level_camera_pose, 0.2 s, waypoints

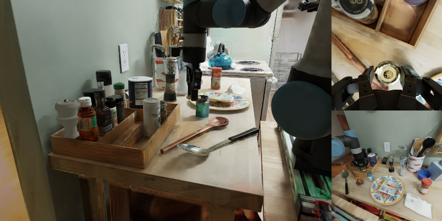R 90 205 742, 0 100 0, -9 0 100, 48. Camera 311, 0 34 94, 100 0 0
R523551435500600500491500600048

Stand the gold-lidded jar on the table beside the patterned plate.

R521571433501600500491500600008
